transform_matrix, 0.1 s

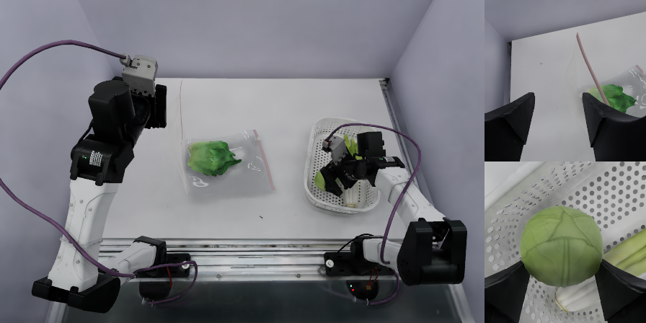R 247 -250 87, 40 41 -82, 71 -71 -1, 70. L 296 264 412, 95 -8 -30, -12 -98 -14, 55. Camera -196 51 972, 50 -1 -86, -1 -100 0
right matrix: 0.585 0.706 0.398 0.247 0.576 -0.708 0.409 -0.250 0.571 -0.010 -0.821 0.087; gripper: 0.070
left matrix: 0.283 -0.124 0.951 0.296 -0.166 -0.983 -0.079 0.264 0.945 -0.135 -0.299 0.412; gripper: 0.055

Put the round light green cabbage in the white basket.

right matrix: 0.585 0.706 0.399 0.246 0.573 -0.708 0.413 -0.250 0.574 -0.013 -0.819 0.069; gripper: 0.031
left matrix: 0.282 -0.124 0.951 0.296 -0.166 -0.983 -0.079 0.264 0.945 -0.136 -0.298 0.412; gripper: 0.056
